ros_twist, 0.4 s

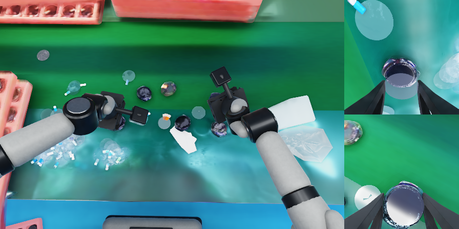R 561 -236 51, 53 30 -79, 48 -88 0, 46. L 496 70 42, 0 0 -100, -98 19 0, 39. Camera 257 -121 794, 32 2 -95, 1 -100 -2

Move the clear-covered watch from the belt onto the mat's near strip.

right_twist: {linear: {x: -0.049, y: 0.034, z: -0.001}, angular: {x: -0.01, y: -0.01, z: 0.13}}
right_gripper: {position: 0.041}
left_twist: {linear: {x: 0.000, y: 0.000, z: 0.000}, angular: {x: 0.00, y: 0.00, z: 0.00}}
left_gripper: {position: 0.034}
